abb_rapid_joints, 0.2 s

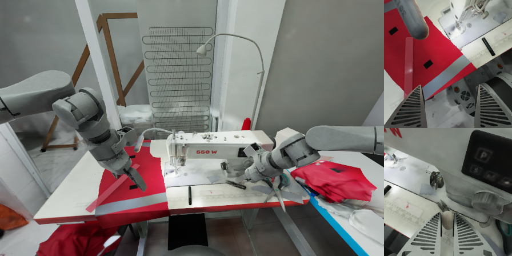R joints 19 -77 -112 -121 99 -36 -24, 382 -216 65, 45 23 -86, 45 -89 0, 27. L joints -5 75 74 -119 -149 72 63, 291 242 162, 18 -9 -98, -46 -89 0, 119. Base. Camera -117 26 630, 87 -3 -50, -3 -100 1
T_ROB_R: MoveAbsJ [19.0,-76.7,-112.5,-121.3,98.7,-36.5,-23.6], vmax, fine, tool0;
T_ROB_R: g_MoveTo 27.3;
T_ROB_L: MoveAbsJ [-5.1,74.8,73.8,-118.6,-148.6,72.2,63.4], vmax, fine, tool0;
T_ROB_L: g_MoveTo 118.9;
Set_base [0.0,0.0,0.0];

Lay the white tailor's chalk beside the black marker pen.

T_ROB_R: MoveAbsJ [18.9,-74.5,-112.4,-122.4,101.8,-35.3,-27.9], vmax, fine, tool0;
T_ROB_R: g_MoveTo 23.3;
Set_base [-0.1,0.0,0.0];
